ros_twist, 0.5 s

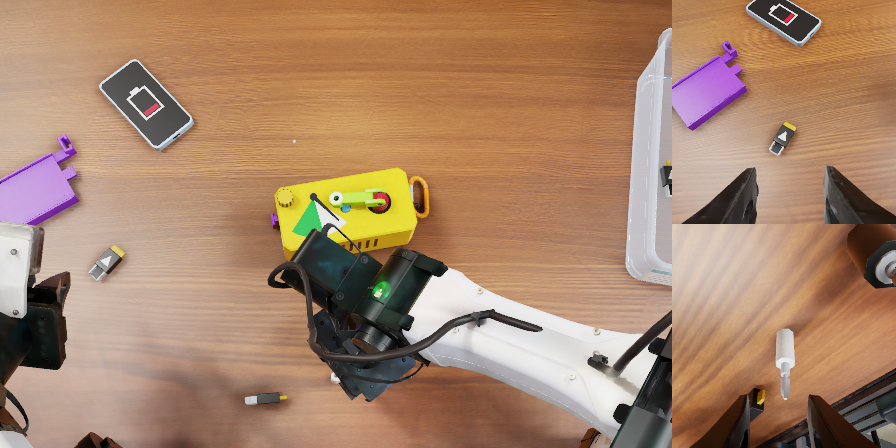R 129 18 65, -15 24 -96, -80 -60 -3, 27. L 199 307 185, 70 -10 -71, -13 -99 1, 30. Camera 19 35 906, 31 -2 -95, -1 -100 1

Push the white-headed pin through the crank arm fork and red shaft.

right_twist: {linear: {x: -0.005, y: 0.007, z: -0.031}, angular: {x: 0.01, y: 0.00, z: 0.00}}
right_gripper: {position: 0.026}
left_twist: {linear: {x: 0.000, y: 0.000, z: 0.000}, angular: {x: 0.00, y: 0.00, z: 0.00}}
left_gripper: {position: 0.030}
